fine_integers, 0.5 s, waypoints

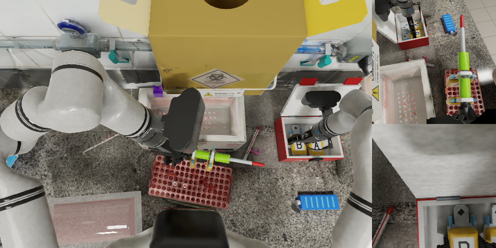R 332 -397 32, 0 0 -100, 2 -100 0, 50. L 246 9 295, -8 -39 -92, -98 20 0, 8. Camera 149 5 845, 29 0 -96, 1 -100 0
33222,-39664,3170,-31400,-341,-40,4975,24610,870,29532,17685,-21728,3692,775

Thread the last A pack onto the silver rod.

33387,-39923,2945,-31433,-443,-104,6200,24628,871,29532,17680,-21735,3678,0
